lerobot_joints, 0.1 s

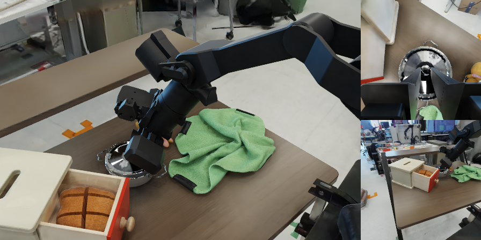R joints -4 145 113 -29 -21 -33, 586 16 58, 47 32 -82, 56 -83 0, 14. Camera 167 360 540, 53 -59 -61, -75 -66 0
{"j1.pos": -4.3, "j2.pos": 145.2, "j3.pos": 112.7, "j4.pos": -29.0, "j5.pos": -20.7, "j6.pos": -32.9, "grip.pos": 16}

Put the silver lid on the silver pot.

{"j1.pos": -4.2, "j2.pos": 145.4, "j3.pos": 111.6, "j4.pos": -27.5, "j5.pos": -20.4, "j6.pos": -32.4, "grip.pos": 0}
